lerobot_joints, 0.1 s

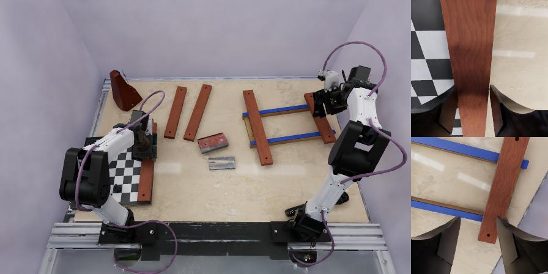R joints -23 112 97 -49 -23 -39, 434 -440 141, 52 20 -83, 36 -93 0, 57. L joints -9 93 54 -36 -3 -10, 288 263 42, 26 1 -97, 2 -100 -1, 46. Camera -159 -1 963, 51 2 -86, 0 -100 -3
{"right_j1.pos": -23.5, "right_j2.pos": 112.0, "right_j3.pos": 96.7, "right_j4.pos": -48.6, "right_j5.pos": -23.3, "right_j6.pos": -39.2, "right_grip.pos": 65, "left_j1.pos": -9.0, "left_j2.pos": 93.1, "left_j3.pos": 53.7, "left_j4.pos": -35.6, "left_j5.pos": -3.0, "left_j6.pos": -9.6, "left_grip.pos": 53}

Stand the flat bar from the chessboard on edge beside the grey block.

{"right_j1.pos": -24.5, "right_j2.pos": 105.2, "right_j3.pos": 87.6, "right_j4.pos": -59.4, "right_j5.pos": -34.5, "right_j6.pos": -55.1, "right_grip.pos": 65, "left_j1.pos": -9.1, "left_j2.pos": 91.3, "left_j3.pos": 56.7, "left_j4.pos": -42.8, "left_j5.pos": -3.4, "left_j6.pos": -9.2, "left_grip.pos": 1}
